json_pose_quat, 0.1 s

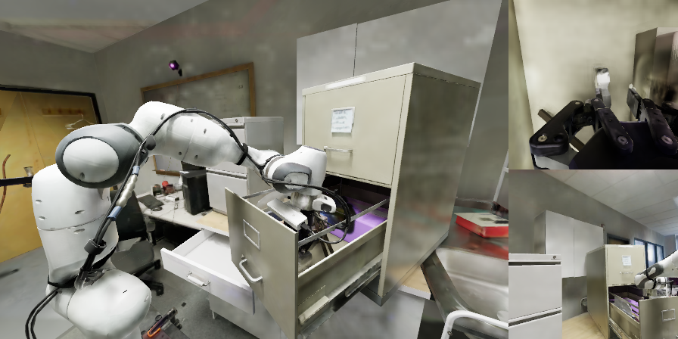R 431 -303 223, -5 13 -99, 45 89 9, 39. Camera -86 -492 638, 81 53 -24, 54 -84 -5
{"arm": {"position": [0.431, -0.303, 0.223], "rotation": [0.037, -0.230, -0.971, -0.056], "gripper": 0.039}}

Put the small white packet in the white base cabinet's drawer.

{"arm": {"position": [0.427, -0.309, 0.229], "rotation": [0.033, -0.227, -0.973, -0.016], "gripper": 0.038}}
